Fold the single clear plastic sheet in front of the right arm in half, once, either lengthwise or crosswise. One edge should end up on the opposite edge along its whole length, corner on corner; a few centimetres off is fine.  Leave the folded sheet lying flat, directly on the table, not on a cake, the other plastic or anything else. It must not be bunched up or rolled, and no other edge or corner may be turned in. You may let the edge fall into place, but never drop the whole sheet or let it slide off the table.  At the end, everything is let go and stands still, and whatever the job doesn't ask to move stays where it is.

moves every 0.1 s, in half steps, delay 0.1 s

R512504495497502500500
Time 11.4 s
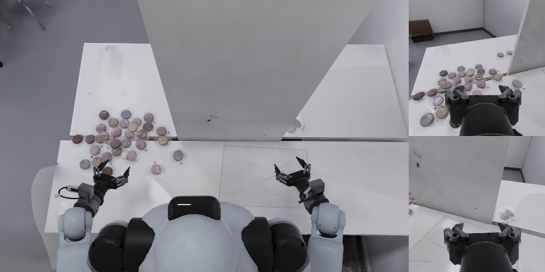C571 R579791328478558578596497528090e577750181 L420791326525557578596499470090e415742178

R523508489497506500500
R553522475492514500485
R575532463487520501485e512460481
R589546458485524498476e520454481
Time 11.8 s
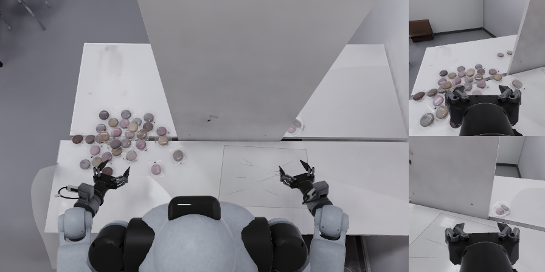C571 R586793325483561577598499522082e577749180 L420791326525557578596499470090e415742178

R592558455482524498484
R585568459483526499478
R582574462483526499485e513488499
R559576469487520501483e524486502
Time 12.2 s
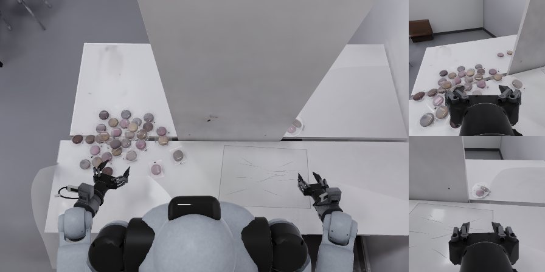C571 R604805317497570572600500504055e578744178 L420791326525557578596499470090e415742178

R545578472489516500490
R525560482491510503493
R513538493496506501500e524490505
R507516499e523484501
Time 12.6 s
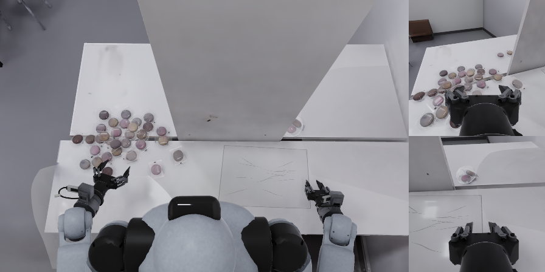C571 R613818313504574567600500494041e581744178 L420791326525557578596499470090e415742178

R497508494
R499502499
hold
R498512507
R500524514
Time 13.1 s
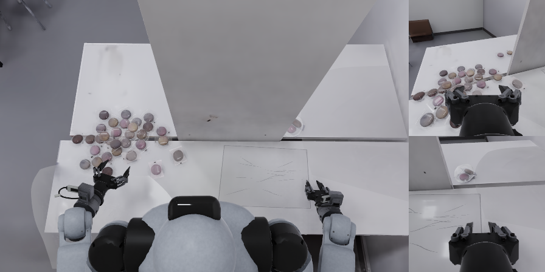C571 R613820312505575566600500493041e584742179 L420791326525557578596499470090e415742178

R499532520e533502518
R499534520e539498521
R497534511
R498528507
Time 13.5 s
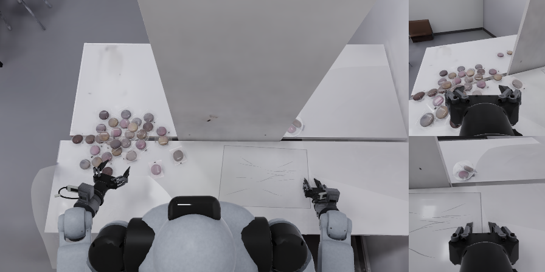C571 R613826316505575566600500493041e589743182 L420791326525557578596499470090e415742178

R501518504
R501512501e525486507
R501506501500500500460e524482505
R499506496497498500460
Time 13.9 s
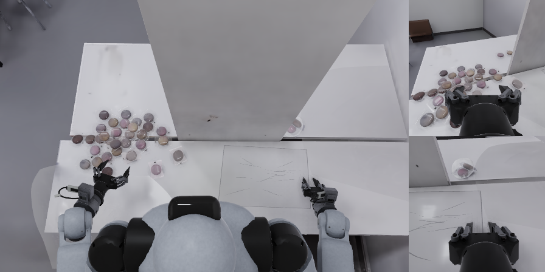C571 R613829317505575566600500493034e591743183 L420791326525557578596499470090e415742178

R500502497500500500471
R500502500500500500491
R499502499500500500492
R501502499500500500492
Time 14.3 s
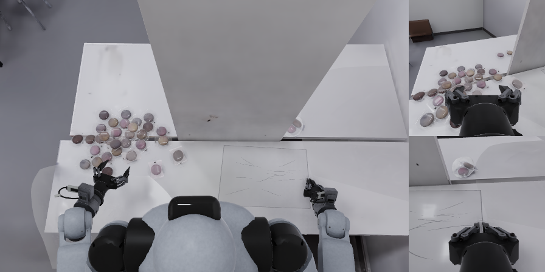C571 R613829317504575566600500493008e592742183 L420791326525557578596499470090e415742178

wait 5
R500492500500500503492
R500486500500500508492
R499466501501500518492
R499450501501500524492e533458500
R496434501502500528492e541444500
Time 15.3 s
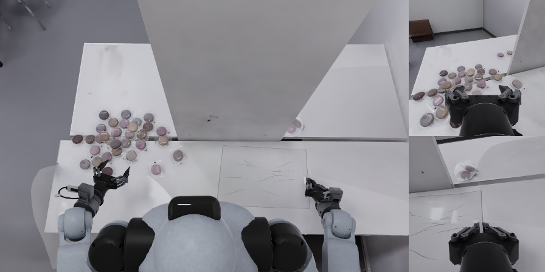C571 R611824317496575567599511493008e594740183 L420791326525557578596499470090e415742178

R487428498503498533492
R480426499502500534492
R476426501502502534492e527452500
R462422506503500535492e530442500
